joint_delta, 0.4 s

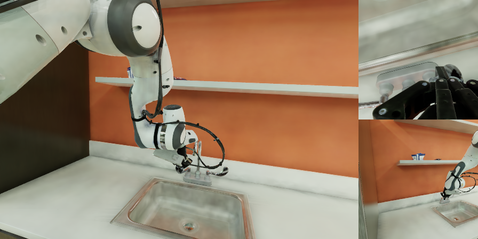R joints -27 40 13 -109 -22 173 15, 707 -146 88, 41 -3 -91, 23 97 7, 0. Camera -76 -352 454, 95 28 -15, 29 -96 5

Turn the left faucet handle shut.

R567504472522507489551500
